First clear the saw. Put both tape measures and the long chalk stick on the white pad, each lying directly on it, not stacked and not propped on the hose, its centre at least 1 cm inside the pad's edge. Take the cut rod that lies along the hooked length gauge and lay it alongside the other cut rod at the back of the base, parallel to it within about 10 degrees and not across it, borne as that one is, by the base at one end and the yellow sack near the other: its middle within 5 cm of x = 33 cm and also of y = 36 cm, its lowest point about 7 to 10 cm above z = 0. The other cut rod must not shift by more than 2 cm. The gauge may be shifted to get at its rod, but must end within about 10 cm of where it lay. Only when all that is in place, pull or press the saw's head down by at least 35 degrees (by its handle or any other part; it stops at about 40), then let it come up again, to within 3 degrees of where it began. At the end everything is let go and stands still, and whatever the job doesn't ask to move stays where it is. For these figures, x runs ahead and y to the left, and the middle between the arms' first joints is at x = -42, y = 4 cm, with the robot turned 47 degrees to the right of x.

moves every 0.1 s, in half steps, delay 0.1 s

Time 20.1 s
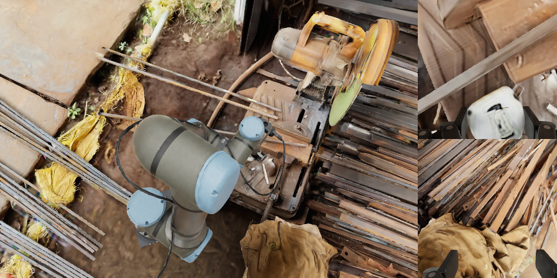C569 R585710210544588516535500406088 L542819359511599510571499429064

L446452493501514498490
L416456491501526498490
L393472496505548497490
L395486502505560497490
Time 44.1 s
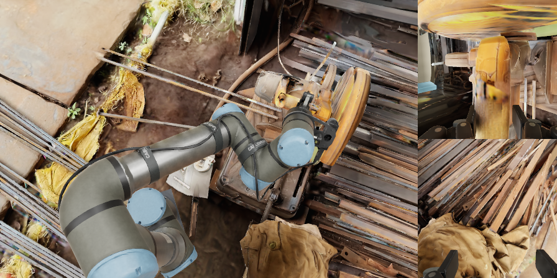C569 R585710210544588516535500406088 L570732363530568566472573438044

L493520484
L495514490
L500506497
L500506497
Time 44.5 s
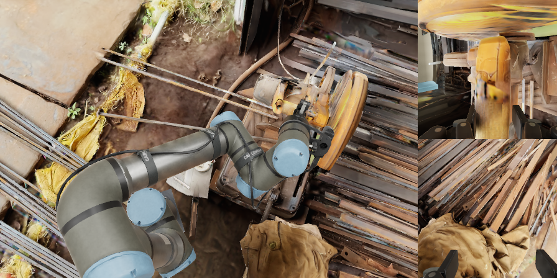C569 R585710210544588516535500406088 L569734361530568567473574438044

L500506497
L500506497
L500506497
L500506497
L500506497
L500506497
L500506497
L500506497
L500506497
L503498505
L507488514495500503500
L515472529490500505500
L518464537488500505500
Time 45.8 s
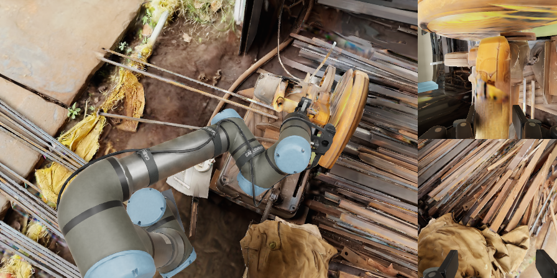C569 R585710210544588516535500406088 L570732363530569566472573437044

L527454552486500507500
L529450559485502508500
L532448567482502508500
L532452564482500508500
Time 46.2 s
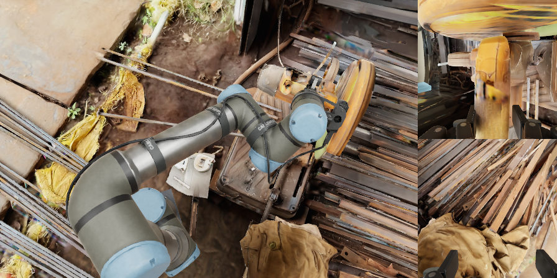C569 R585710210544588516535500406088 L575722374527576559468565431044

L534454568484500507500
L535458570484500507500
L535460572484500507500
L536464575484500507500
